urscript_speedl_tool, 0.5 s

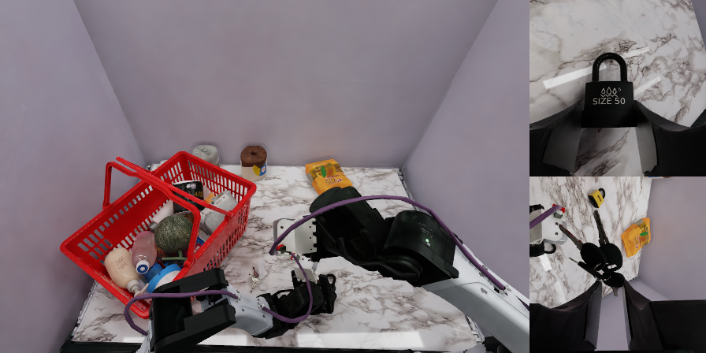R 139 486 317, -28 71 65, -4 -68 73, 25. L 181 793 294, 62 44 65, 76 -53 -37, 57. Camera 826, 1 72 70, 100 -1 0

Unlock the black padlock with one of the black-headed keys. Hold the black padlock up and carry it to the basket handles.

speedl(in_tool([0.014, -0.011, -0.069, -0.18, 0.15, -0.23]), a=5) # right
rq_move(226) # right
speedl(in_tool([-0.013, 0.016, -0.026, -0.07, -0.12, -0.31]), a=5) # left
rq_move(157) # left
